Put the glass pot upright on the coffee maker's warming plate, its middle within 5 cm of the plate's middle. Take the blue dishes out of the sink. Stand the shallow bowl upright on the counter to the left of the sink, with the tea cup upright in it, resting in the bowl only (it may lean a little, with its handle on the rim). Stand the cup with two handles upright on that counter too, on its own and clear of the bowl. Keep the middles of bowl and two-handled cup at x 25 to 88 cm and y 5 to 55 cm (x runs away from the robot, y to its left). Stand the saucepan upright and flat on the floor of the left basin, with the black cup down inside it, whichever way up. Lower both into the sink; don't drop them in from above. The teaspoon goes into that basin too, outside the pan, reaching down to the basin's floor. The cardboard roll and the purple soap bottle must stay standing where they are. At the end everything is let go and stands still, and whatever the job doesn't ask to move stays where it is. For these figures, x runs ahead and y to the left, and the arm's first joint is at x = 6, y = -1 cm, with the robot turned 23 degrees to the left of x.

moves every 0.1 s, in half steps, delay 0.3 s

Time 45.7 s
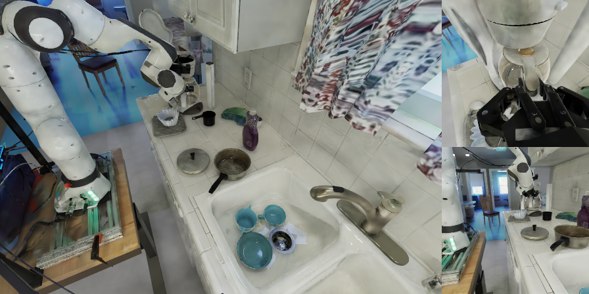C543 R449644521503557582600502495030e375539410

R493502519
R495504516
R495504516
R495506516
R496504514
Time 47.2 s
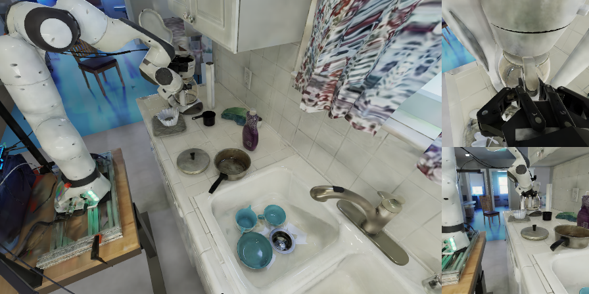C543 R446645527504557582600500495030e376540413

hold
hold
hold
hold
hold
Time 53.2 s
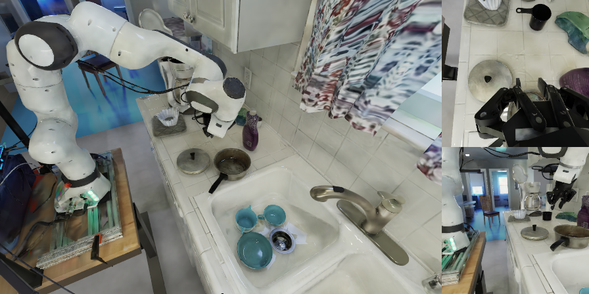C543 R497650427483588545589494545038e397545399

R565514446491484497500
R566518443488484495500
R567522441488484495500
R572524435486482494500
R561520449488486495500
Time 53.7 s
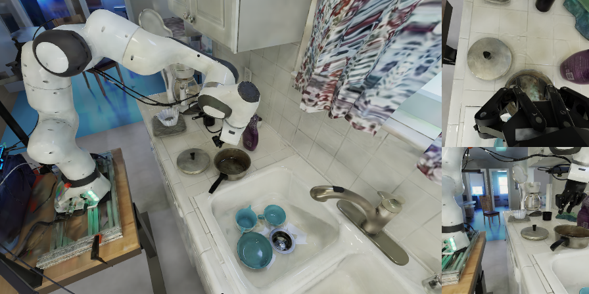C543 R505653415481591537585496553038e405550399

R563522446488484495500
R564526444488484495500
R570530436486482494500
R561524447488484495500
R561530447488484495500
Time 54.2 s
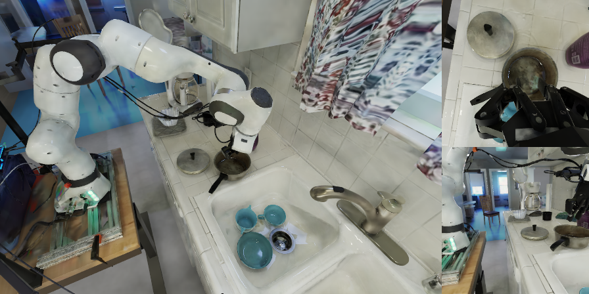C543 R513658404481594529580498560038e413556398

R562534444488484495500
R566540437486482496500
R558532450488484495500
R558538450488484495500
R558544450488484495500
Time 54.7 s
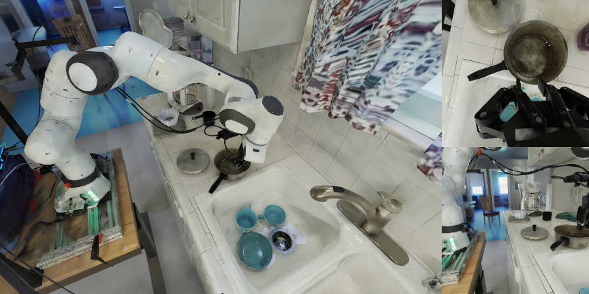C543 R521664392481596520574501567038e420564397

R562550444487482494500
R557542455489486493500
R558548452487486494500
R562554451487484492500
R565562446486482490500
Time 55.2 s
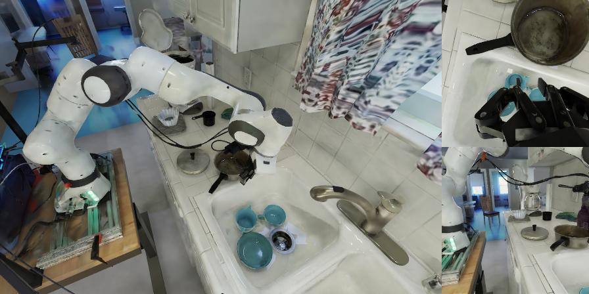C543 R527673381480597512569505572038e427572395

R560552458488486489500
R559558456488486489500
R559560456486484490500
R562568451486482490500
R557556461488486489500
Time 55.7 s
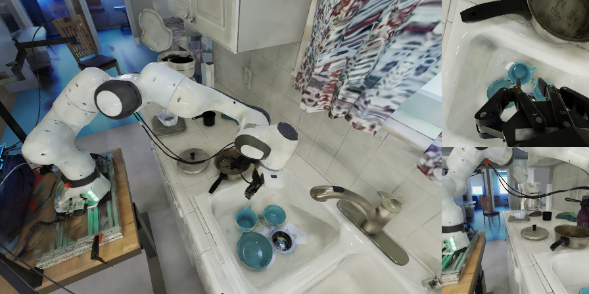C543 R532683371481598505564508577038e432582392

R557562461488486489500
R556566459488484489500
R557572456486484490500
R554560464488486489500
R551560469488486489500
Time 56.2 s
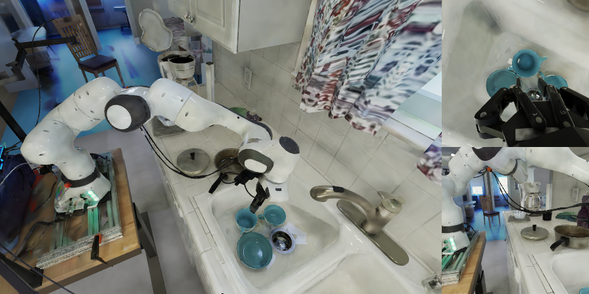C543 R536694363483598498558511580038e436592390

R547552477491488490500
R546546479491488490500
R543540482493490490500
R541534485493490490500
R537522492493492492500
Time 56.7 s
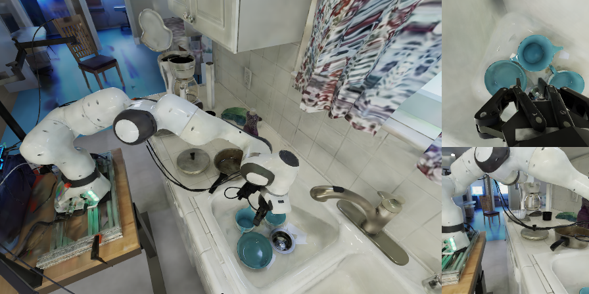C543 R540706356484598492554515583038e439602388

R535518497495492491500
R534516500495492491500
R532516500495492491500
R529518499495492491500
R527520500495494491500
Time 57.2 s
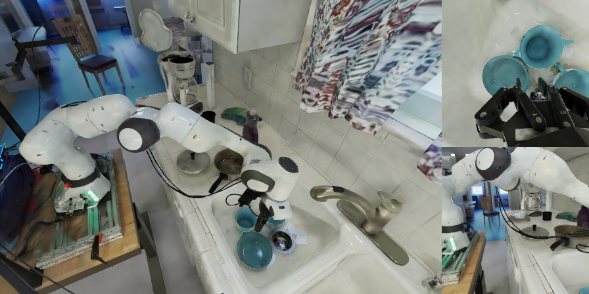C543 R541711354485598491552516584038e439607387

R527518500495494491500
R527512500496494493500
R526506502496494493500
R528502502498494492500
R527500504498494492500
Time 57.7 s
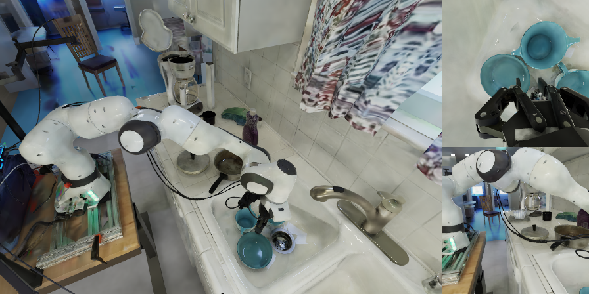C543 R541714353486598490552516584038e440609386

R527498504498494492500
R527500504498496492500
R523500505498496494500
R516502505
R509502503
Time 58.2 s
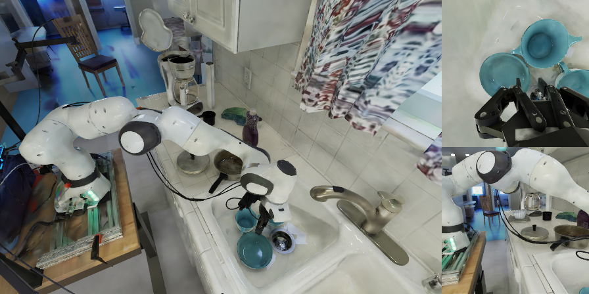C543 R542714353488599489551516585038e440610386

R504502501
hold
hold
hold
hold
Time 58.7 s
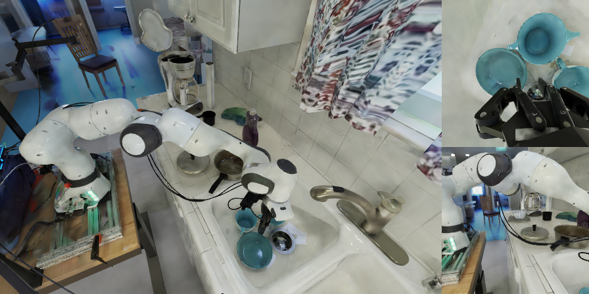C543 R545715353490599488550516585038e440612386

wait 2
R498520501
R499538498
R501546496
R503550495
R504544492
R506536492
R508530493
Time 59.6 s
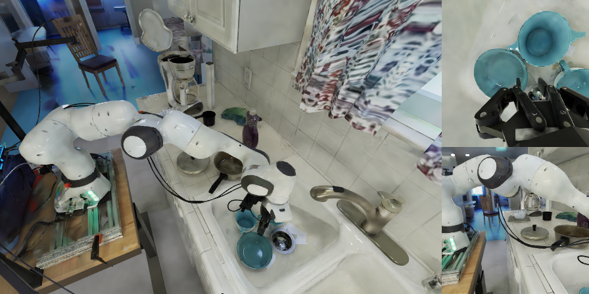C543 R544719353488599487549517586038e440615386

R509524495
R507522496
R505522496
R503522497
R506516498
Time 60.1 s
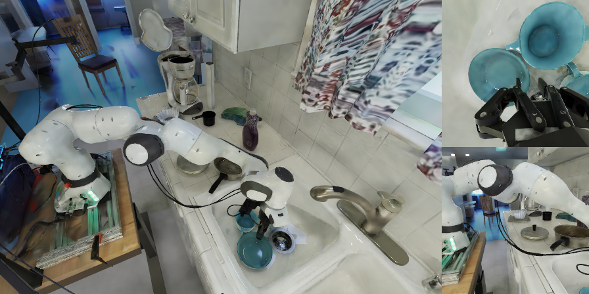C543 R544726352488598487548517586038e440621385

R506510498503504497500
R506506500503504497500
R506502500503506497463
R506502500503506497462
R504502501503506497465
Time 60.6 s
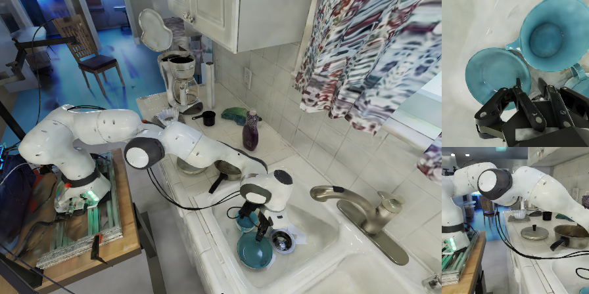C543 R544728352488598487548517586038e440623384

R503504501503506497474
R503504501501504497482
R501502504502504499491
R500502506
R500502506
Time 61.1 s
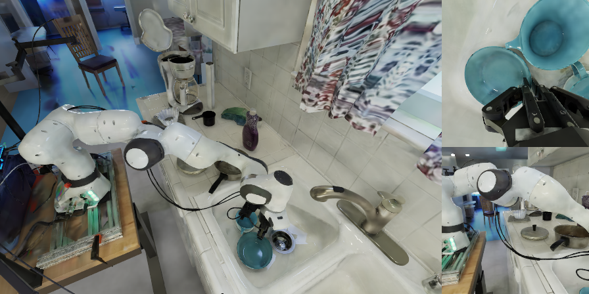C543 R544728351489599487549516585004e439624384

R497504505
R497504505
R497504503
R497504503
R494504502
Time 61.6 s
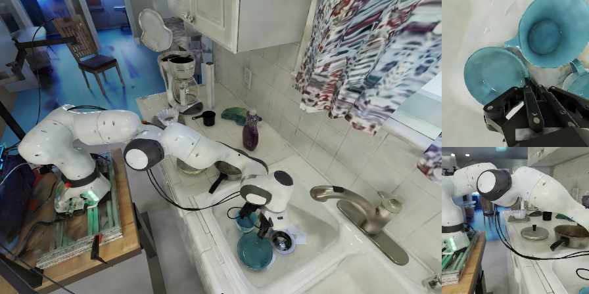C543 R545727351490599488551516585004e439624383

R494504502
R494504502
R494504502
R494504502
R494504502
R494504502
R494504502
R494504502
R505478496
R513456489
R507414489498494501496
R503418489498494501496e504424513
R487388492496490501497e503364530
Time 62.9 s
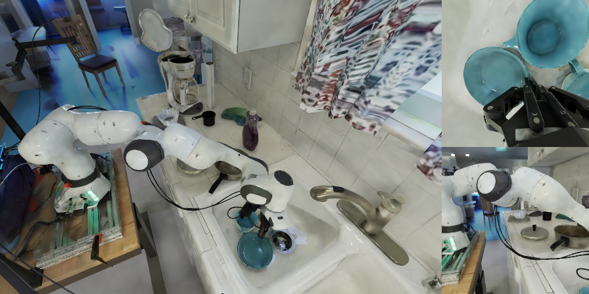C543 R545726352490599489550515585004e439623383

R468358498495482504497
R451332503495478504497
R447362506496482506497
R428362510496480508497
R417362510494478506497
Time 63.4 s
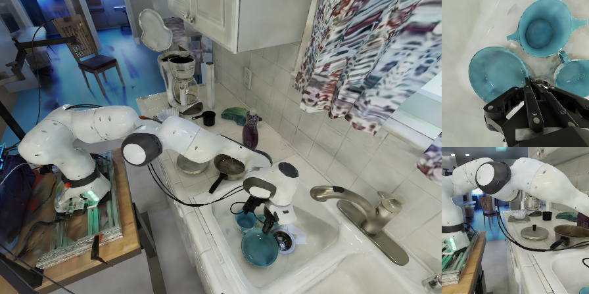C543 R548711351493599488547514587003e439613385

R406354515494474506497
R416384512495480504497
R408380521495480504497
R398382530495478504497
R389376542494474502497
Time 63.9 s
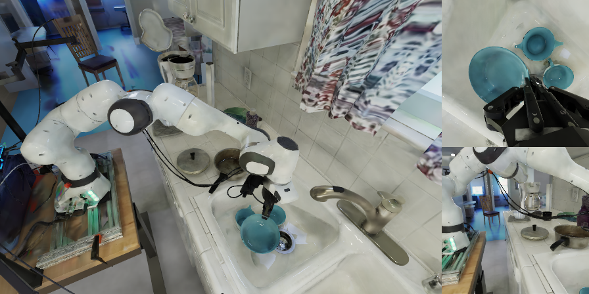C543 R542689356493599485538516591003e435589392

R403402533496478501497
R395408546498476501497
R386414557498474501497
R385426562496474501497
R387434566498476501497
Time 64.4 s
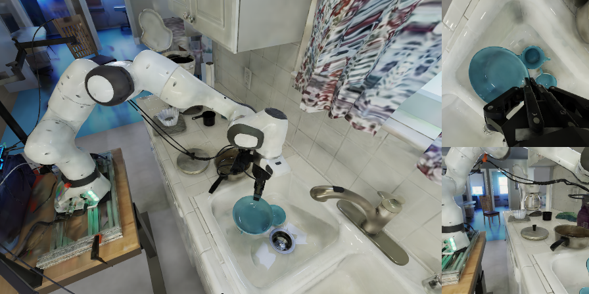C543 R533671366494598482527519594003e424569398

R392442562498478501497
R411458537499484498497
R414466534499486498497
R415470538497486497497
R413470549497484497497
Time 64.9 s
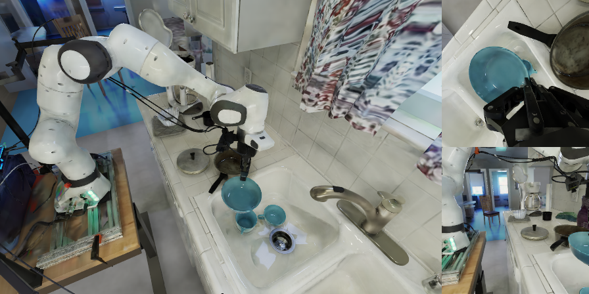C543 R520661381495598480513521597003e411555402

R425472541499488496497
R422474546499488498497
R421474548499486498497
R417476556499484498497
R428480544499488498497
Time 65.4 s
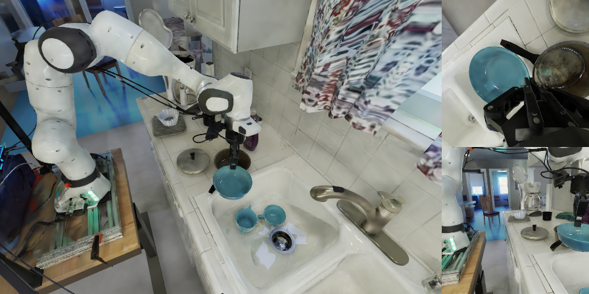C543 R511658391497598478505522597003e402548403

R425480547501488496497
R423480550501488496497
R420480557499486496497
R430482545499488498497
R429484548501488497497
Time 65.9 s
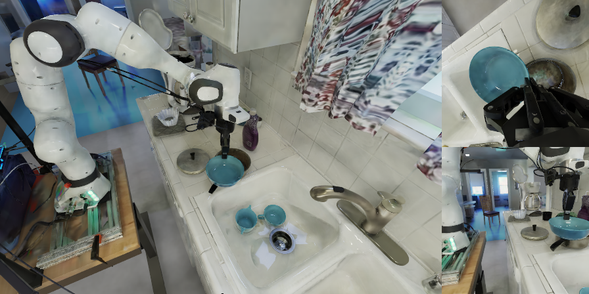C543 R503655402498597477497523597003e394544403

R428486550499486498497
R423486556499484498497
R434488542499488498497
R435490546499488498497
R436492550499488498497
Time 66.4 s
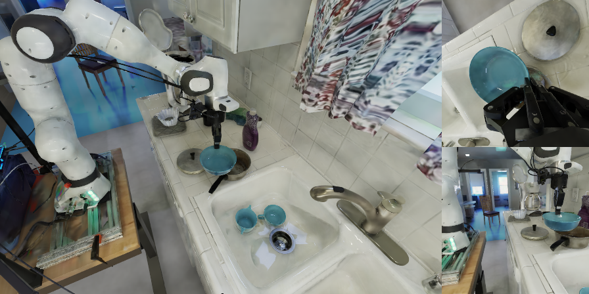C543 R495653415501597476488524596003e388541403

R433496559497486499497
R441496544497490499497
R446502547498490501497
R451506549498488501497
R454510559498486501497
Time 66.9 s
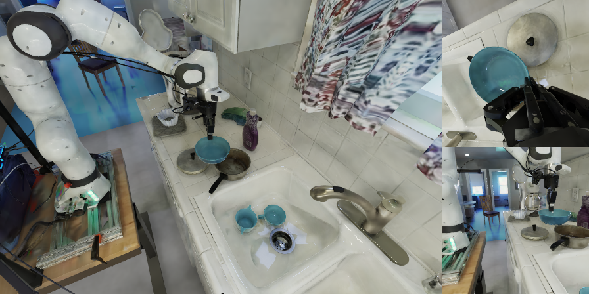C543 R488653430504597475480525595003e384540404

R462508544498490501497
R471518547497490499497
R480526550496490499497
R488534561496488499497
R494530548497490499497
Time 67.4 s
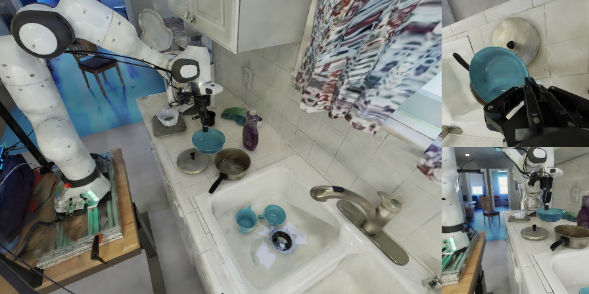C543 R482654443505597476473525593003e383540407

R506534551497490499497
R513540553497490499497
R518544562497490497497
R513536546497492499497
R517540545497492499497
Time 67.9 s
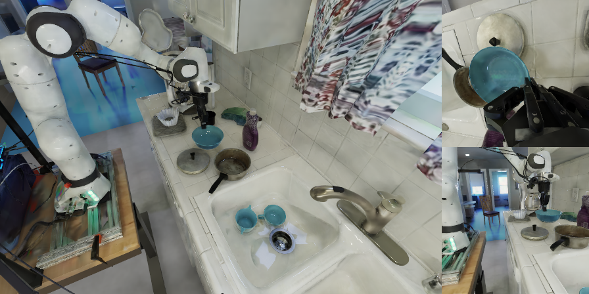C543 R481660455506597475467525591003e386543412

R519540540497492497497
R521540539497494497497
R517532526497494497497
R518528517
R518524509
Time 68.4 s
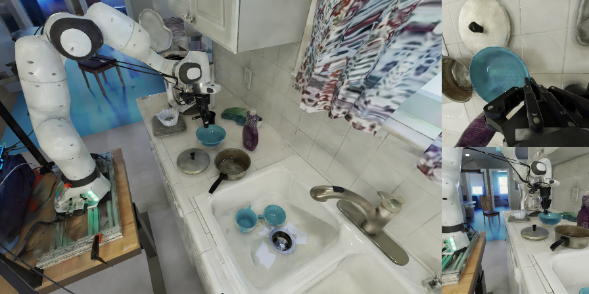C543 R483667466508597475462526589003e392547419

R518522505
R516520503
R513516502
R510510497
R509508495
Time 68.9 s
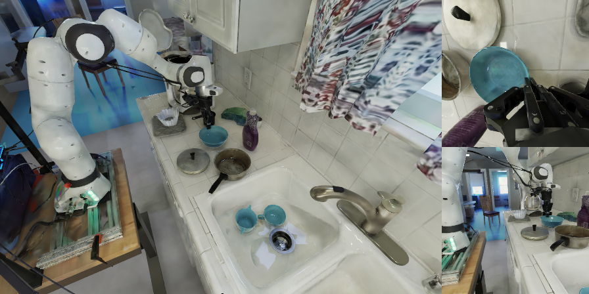C543 R485673471508596475460526588003e396551424

R509508495
R509510495
R507510496
R506506494
R503502491
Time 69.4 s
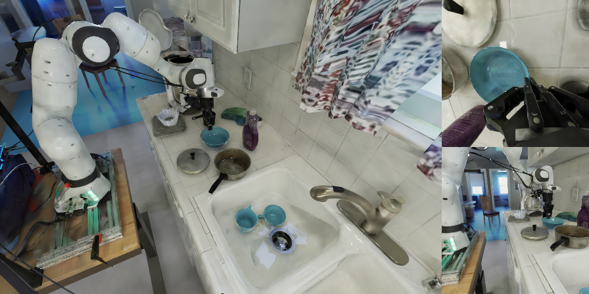C543 R487676472508596475460527588003e398554425

R501500489
R500500487
R500500487
R500500487
R500500487
R498500488
R499500490
R497498490
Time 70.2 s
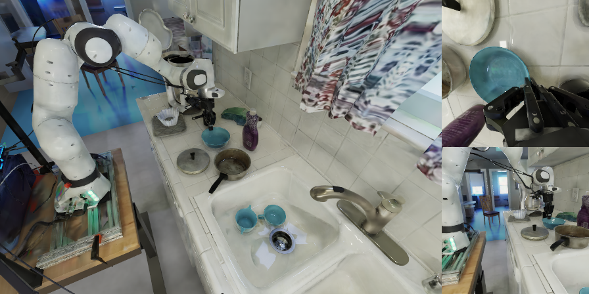C543 R488677473509596474460527588003e399554426

R496498493
R494498494
R494498496
R494498496
R495498497
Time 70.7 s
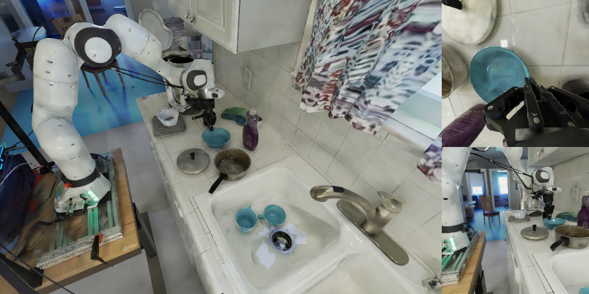C543 R488677472510596474461528588003e398554426

R496498499
hold
hold
hold
hold
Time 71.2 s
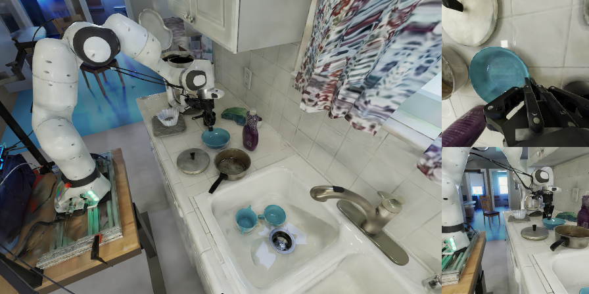C543 R487677471510596474461528588003e398554426

R501498502500500500525
R501498502500500500525
R501498502500500500524
R501498502500500500516
R501498502500500500507
hold
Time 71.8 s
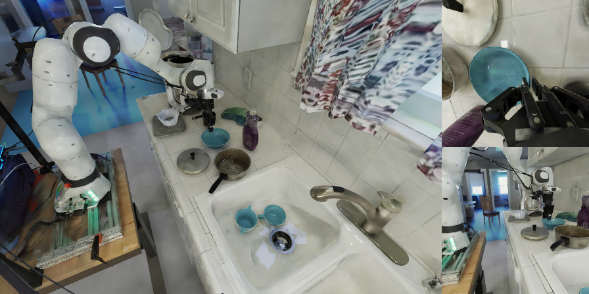C543 R487677471509596474460528588021e398554426

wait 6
R490466514
R479432526502502499500
R442410542504506494489
R408402553508510491489
R390418550510512491492
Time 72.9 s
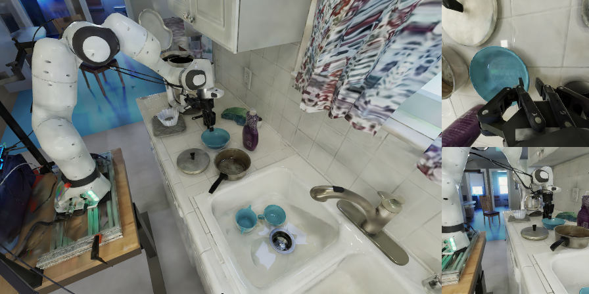C543 R487674473510596474461528588028e396552425

R386438537508512491500
R394454523508512491500
R423472508504508492500
R427476509506508492500
R427478515507510489500
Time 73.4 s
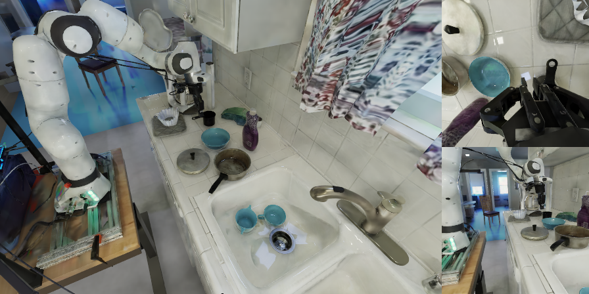C543 R471659485515597480468524592017e385545420

R420476526508510487500
R434480523507508489500
R431482528509508489500
R430486531511510488500
R423488535512510486500
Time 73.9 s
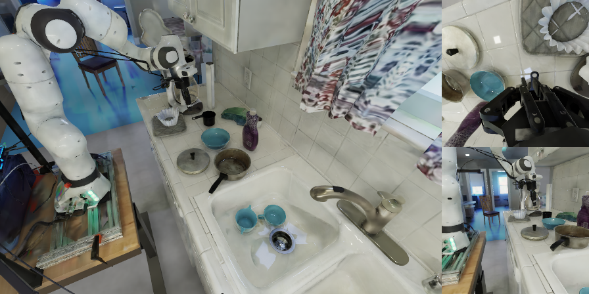C543 R457654489520596482476523594017e377541415

R436490529509508489500
R434494531511508488500
R434496538511510488500
R428500544512510486500
R440502536509508489500
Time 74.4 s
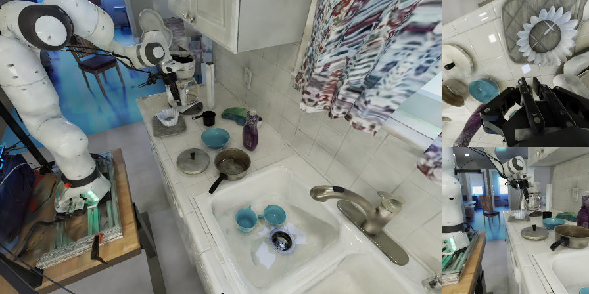C543 R444651496525596486483519597017e371539412

R439506538509508489500
R438508543511510488500
R432512549512510486500
R444512541509508489500
R443518544510508491500
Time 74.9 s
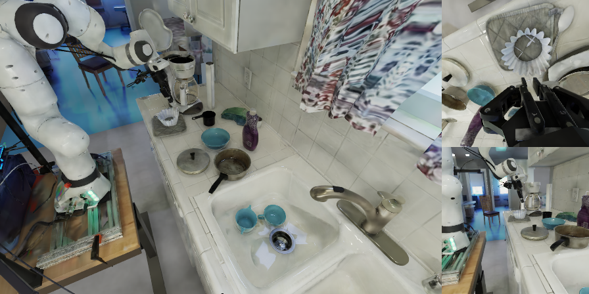C543 R432651504532594489491514599017e368538411

R442526548510508491500
R438532556511510488500
R448534548508506491500
R456554546508506493500
R464570545508508493500
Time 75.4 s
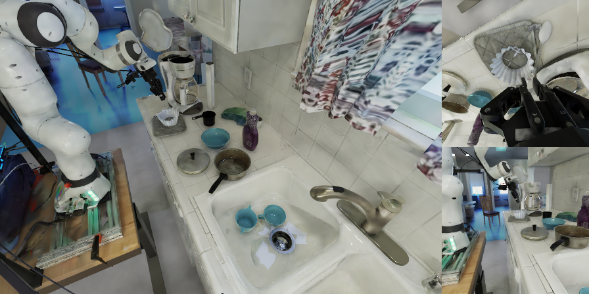C543 R419653511539592493498508600017e366538414

R468582546508508491500
R475574540506506494500
R487572531505506496500
R502566527506504498500
R512560524506504498500
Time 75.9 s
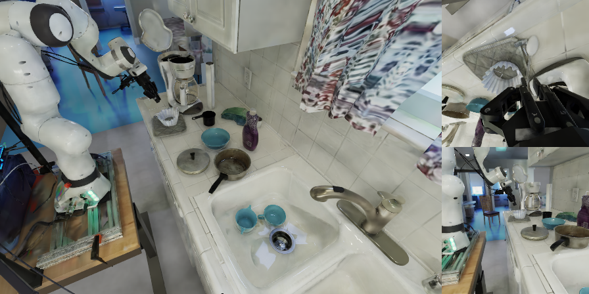C543 R411662517545589495504504600017e367540419

R513556521
R514550519504502499500
R514538517
R514532517
R514530517
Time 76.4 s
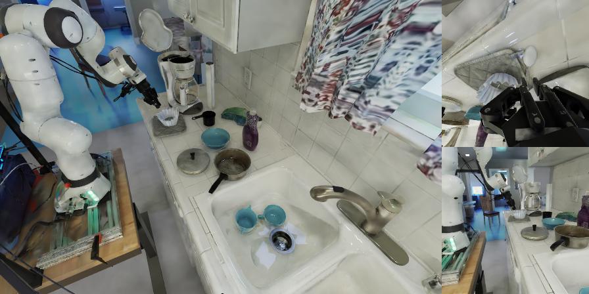C543 R410671518547588496507501600017e369543425

R514530517
R516532516
R516532516
R513528515
R511524515
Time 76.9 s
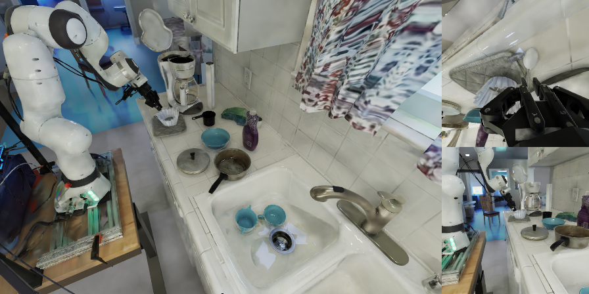C543 R412675518547588496507500600017e370544428

R509518516
R509516516
R509514514
R509514514
R508514512
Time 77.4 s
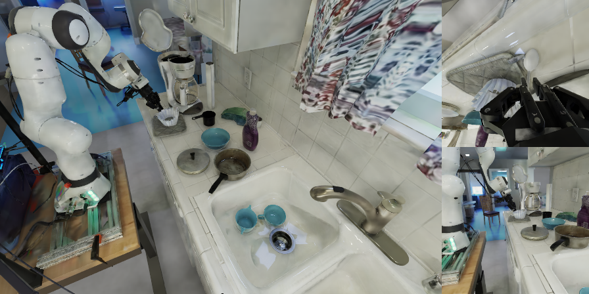C543 R412676518547588496507500600017e371545429

R505510509
R502506506
hold
hold
hold
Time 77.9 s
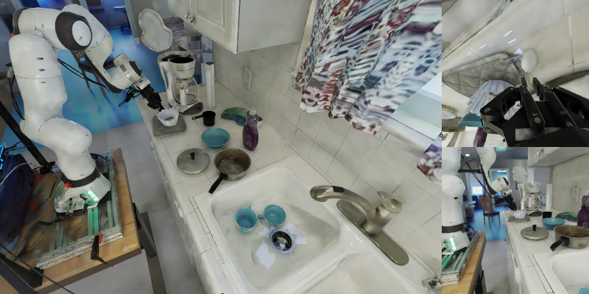C543 R413678520547588497507500600017e372546431

R499496498
R499496498
R499496498
R499498498
R499498496
R499498496
R499498496
R499498496
R499498496
R499498496
R499498496
R499498496
R499498496
R499498496
R503508497499500496500
R508516498
R510518499498502494500
R511522501
R509526503
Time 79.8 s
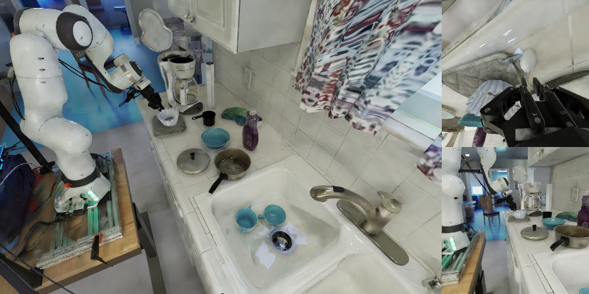C543 R414678520548588497506500600017e372546431

R509532503
R509530503501504497500
R510530505
R509530508
R507526508
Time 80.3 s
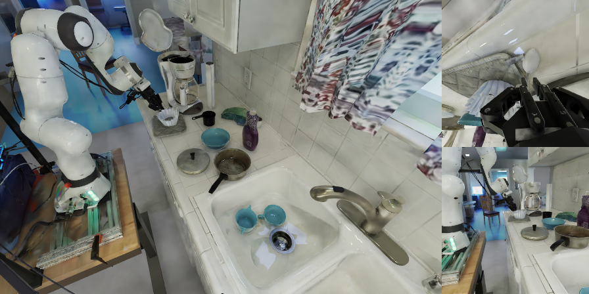C543 R415680519549587497505501600017e373547432

R505522509
R503518510
R503516510
R503514510
R503510510
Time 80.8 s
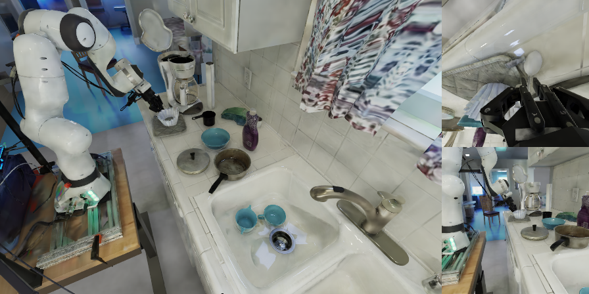C543 R415683519550587497506500600017e373548433

R502510508
R500506506
R499500504
hold
hold
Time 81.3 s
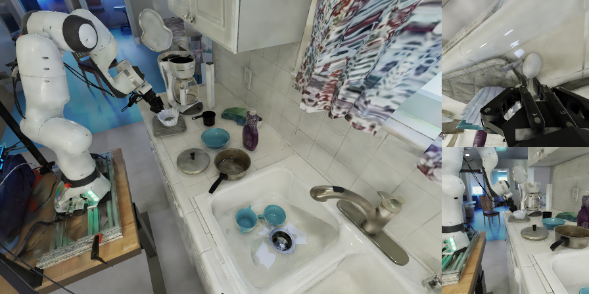C543 R416685520549587497507500600017e374549435

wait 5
R501496497
hold
R501496497
R501496497
R501496497
hold
hold
hold
hold
R499496498497500499483
R499498498497500499483
R499498498497500499486
R499498498500500500489
